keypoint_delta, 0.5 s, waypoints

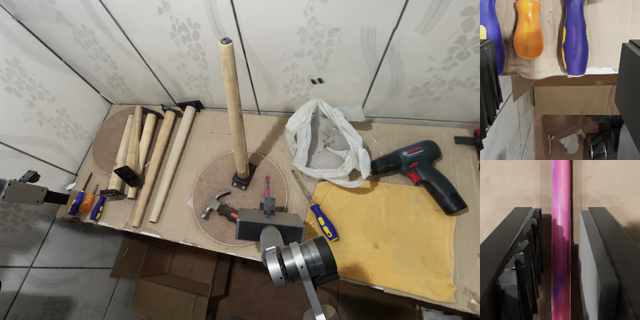R -69 650 134, -13 86 48, 97 21 -11, 15. L -635 518 166, 2 100 9, 98 0 -22, 50. Camera 681, -19 90 40, 98 21 0

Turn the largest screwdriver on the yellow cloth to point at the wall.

R502483499504502500496500501 L500500500504500499496500501
